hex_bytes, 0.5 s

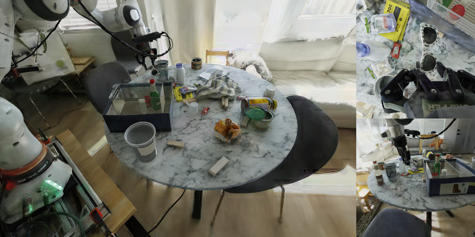R -196 423 930, 17 97 -15, -88 8 -47, 43. Camera 576, -4 68 74, 100 6 0

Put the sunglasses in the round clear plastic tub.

B7371D73286569A8C7F87
